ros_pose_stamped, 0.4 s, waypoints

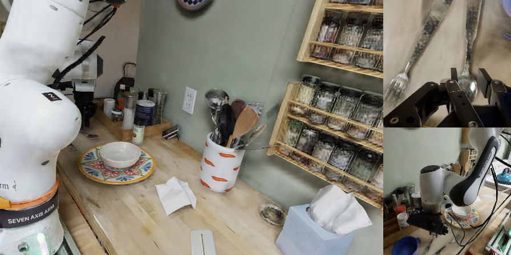R 286 440 48, 0 -2 -100, 90 43 -1, 32. Camera -86 -514 513, 68 63 -38, 72 -67 18
pose: {position: {x: 0.2863, y: 0.4401, z: 0.0477}, orientation: {x: 0.531, y: 0.847, z: -0.009, w: 0.006}}
gripper: {position: 0.0323}

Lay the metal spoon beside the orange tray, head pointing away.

pose: {position: {x: 0.2861, y: 0.4488, z: 0.0154}, orientation: {x: 0.530, y: 0.848, z: -0.005, w: -0.005}}
